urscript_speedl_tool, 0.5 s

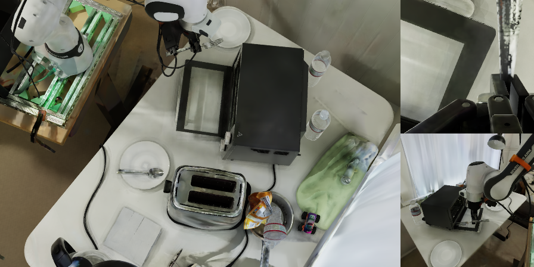R -28 1313 736, 0 100 -1, -25 1 97, 9. Camera 1449, 0 95 31, 100 0 0

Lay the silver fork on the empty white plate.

speedl(in_tool([-0.080, 0.077, 0.020, -0.01, 0.00, -0.14]), a=5)
rq_move(255)
